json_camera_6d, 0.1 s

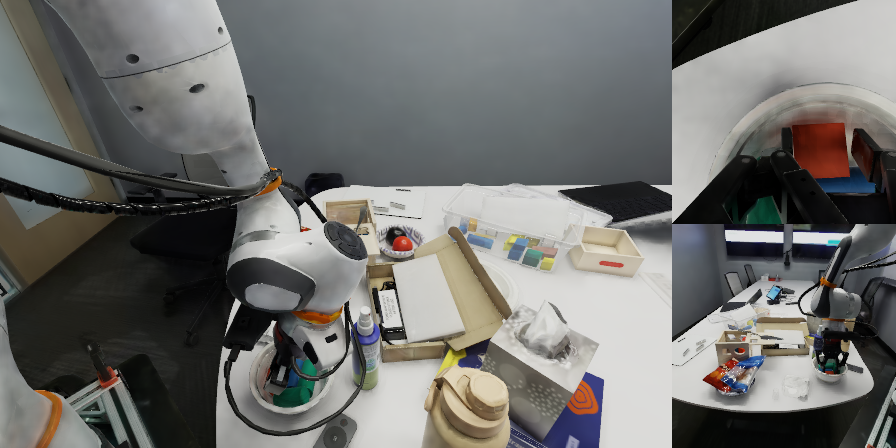R -115 278 614, -38 75 54, 12 -54 84, 48. Camera 602, -5 -84 -54
{"arm": {"position": [-0.115, 0.278, 0.614], "rotation": [-0.919, -0.378, -0.112, 0.118, -0.536, 0.836], "gripper": 0.048}}

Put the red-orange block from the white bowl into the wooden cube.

{"arm": {"position": [-0.116, 0.283, 0.616], "rotation": [-0.920, -0.374, -0.116, 0.112, -0.534, 0.838], "gripper": 0.048}}
